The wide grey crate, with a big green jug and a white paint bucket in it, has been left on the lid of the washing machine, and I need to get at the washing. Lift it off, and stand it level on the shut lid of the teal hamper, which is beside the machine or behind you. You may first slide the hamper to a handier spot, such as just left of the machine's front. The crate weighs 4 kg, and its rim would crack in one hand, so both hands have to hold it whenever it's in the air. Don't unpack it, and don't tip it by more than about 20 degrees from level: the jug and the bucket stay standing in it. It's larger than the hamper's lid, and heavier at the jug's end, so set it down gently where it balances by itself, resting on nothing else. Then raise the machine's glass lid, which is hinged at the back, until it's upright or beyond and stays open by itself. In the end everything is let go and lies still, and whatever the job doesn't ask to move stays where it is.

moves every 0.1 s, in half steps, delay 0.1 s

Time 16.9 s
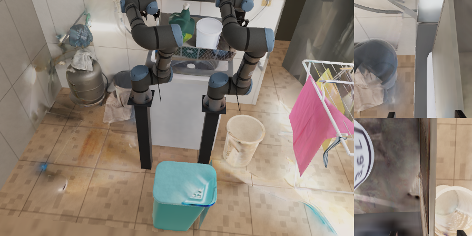C547 R605741674500600506600501494057 L458736704502590544600502492059

R511520504488500503495 L519520518498498500493
R511516502488500503500 L516518517498498500493
R509516502490500502500 L516516515498498500493
R509514502490500502500 L515514513
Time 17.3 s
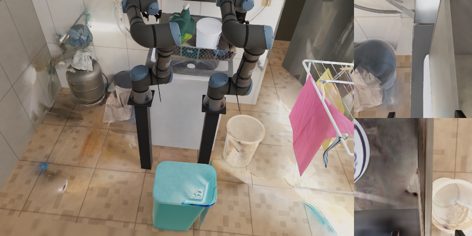C547 R607744674499600501600501494054 L461739706502590543600502493057

R507514503492500500500 L513512513500500502495
R507512503492500500500 L513512511
R507510503494500499500 L511510510
R507510503494500501500 L511510510
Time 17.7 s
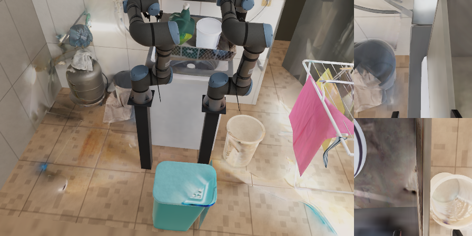C547 R607746675498600497600502494051 L462740707501590543600502493052

R506508501 L508510508
R506508501494500501500 L508510508
R504508501 L508508506
R504506501 L508508506
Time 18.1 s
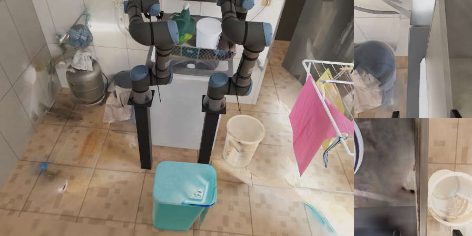C547 R608747675498600495600502494051 L464741708501590543600503493051

R504506501496500501500 L505506505
R504506501 L505506505498500500500
R504504501496500501500 L505506505
R502504501 L505506505
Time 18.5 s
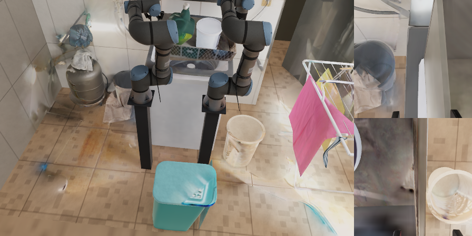C547 R609748675498600493600502494051 L464742709501590543600503493051

R502504501 L505504505
R502504501496500501500 L505504505
R502506501 L506504507
R504506501 L506504507
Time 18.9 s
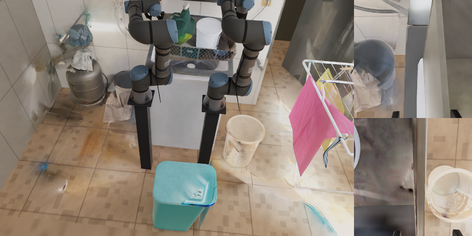C547 R609748675498600492600502494051 L465743709501591542600503493051

R504506501496500501500 L506504507
R504504499 L503502505
L503502503
hold
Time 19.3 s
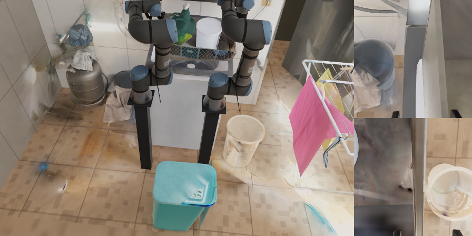C547 R610749675497599490600502494051 L466743710501591542600503493051

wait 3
R495510503 L503510503
R491522506 L505522505
R487530507 L509532504
R485538508 L509538504
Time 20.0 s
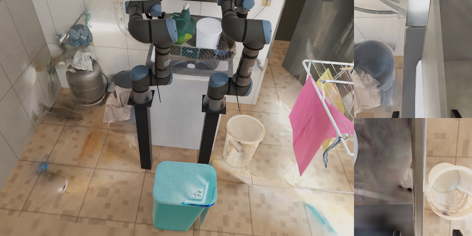C547 R609750675497599490600502494051 L466744711501590543600503493051

R485538508 L511538504
R485536508 L509536504
R487532507 L509532502
R491528506500500500482 L507530503498500500483
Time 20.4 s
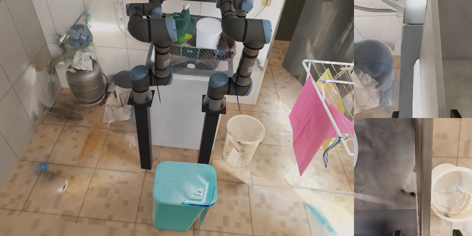C547 R608754676497599490600502494051 L467748711501590543600503493051

R493528506500500500482 L505528503498500500483
R497526505500500500482 L504526501498500500483
R497524503 L502524501
R499522502500500500493 L502522501500500500489
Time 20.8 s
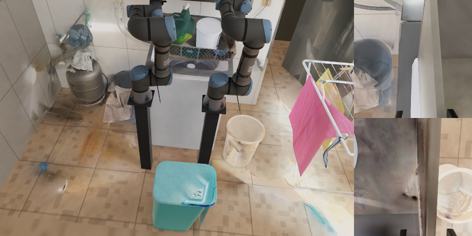C547 R607757677497599490600502494037 L468751712500591542600503493039

R499520502 L502520501
R499520502 L502518501
R499518502 L502516501
R499516502 L502516501
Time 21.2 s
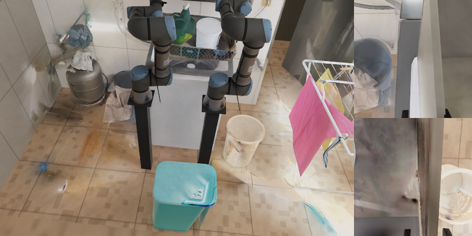C547 R607760677497599490600502494033 L468754712500591542600503493034

R499514502 L502514500
R499514502 L502514500
R499512502 L500512500
R498512500 L500510500
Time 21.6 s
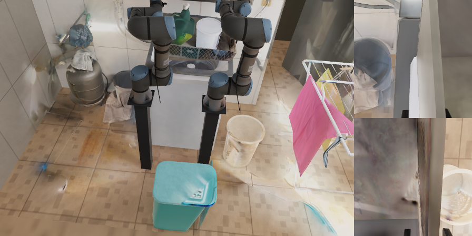C547 R607761677497599490600502494033 L468755712500591543600503493034

R498510500 L500510500
R498510500 L500510500
R498510500 L502510500
R498510500 L502510500
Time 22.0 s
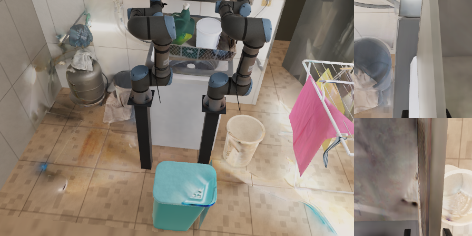C547 R607762678497599490600502494033 L469756713500591543600503493034

R498510500 L502510500
R499510502 L502510500
R499510502 L500510500
R499512502 L500510500
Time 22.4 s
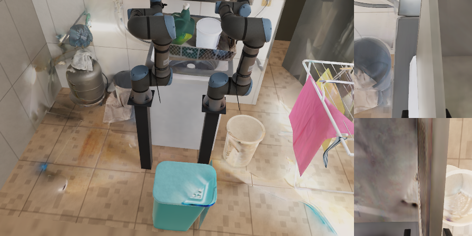C547 R607763678497599490600502494033 L469757713500591543600503493034

R498510500 L500508500
R498508500500500500467 L500506500500500500466
R498504500500500500467 L500504498500500500466
R498504500500500500467 L500504498500500500466
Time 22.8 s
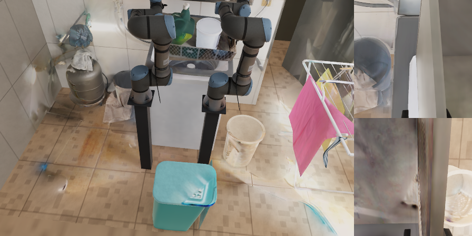C547 R607764678497599490600502494033 L469758713500590543600503493034

hold
R498502500500500500479 L500500500500500500473
R500502500500500498491 L500500500500500500488
R500502500500500500491 L504500499500500498491
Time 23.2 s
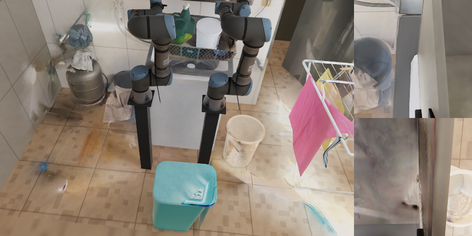C547 R607764678497599490600502494010 L468759713500590543600503493009

R500502500500498500491 L504500499500500498491
L504500499500500498491
hold
hold
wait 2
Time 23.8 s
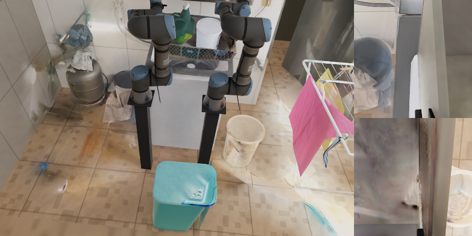C547 R607764678497599490600502494010 L468759713500590543600503493009

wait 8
R500488498 L501486498
R501476496 L499474496
R500460492 L501458494
R500442492 L501440494
R499448496 L500444498
R500460498 L500456498
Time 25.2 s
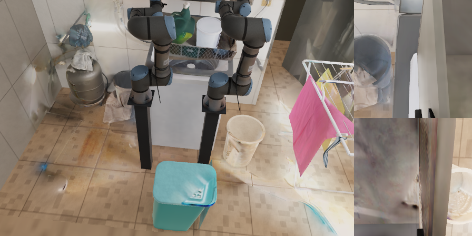C547 R607761677497599489600502494010 L468756712500591541600503493009

R500474500 L500470500
R500484500 L500480502
R500488502 L500484502
R500490502 L501486504
